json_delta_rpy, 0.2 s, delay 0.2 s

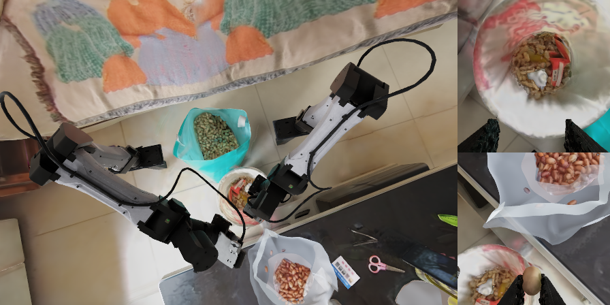R 324 -6 535, 45 62 -64, 81 -59 0, 13. L 226 102 407, 21 -20 -96, -72 -70 -2, 47. Camera 148 7 1168, -12 3 -99, 20 98 0

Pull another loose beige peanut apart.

{"right": {"position": {"x": -20.7, "y": 13.0, "z": -42.4}, "rotation": {"roll": -7.7, "pitch": 5.7, "yaw": 0.7}, "grip": 0.10}, "left": {"position": {"x": -7.5, "y": 32.8, "z": 27.7}, "rotation": {"roll": -2.0, "pitch": -2.1, "yaw": 4.4}, "grip": 0.88}}
